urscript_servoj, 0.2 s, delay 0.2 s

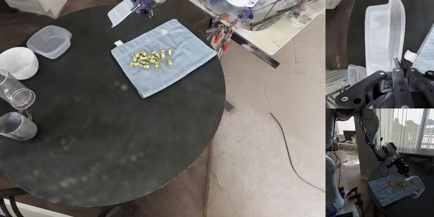R joints 17 20 -22 -125 -64 140 37, 583 -158 189, 19 -69 -70, -15 68 -71, 6. Camera 973 466 695, -30 -34 -89, -75 66 0
servoj([0.2983, 0.3576, -0.3803, -2.1829, -1.1156, 2.4512, 0.6508])
rq_move(238)

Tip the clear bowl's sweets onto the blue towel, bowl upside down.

servoj([0.3783, 0.5091, -0.4699, -2.2008, -1.4632, 2.4228, 1.0109])
rq_move(255)
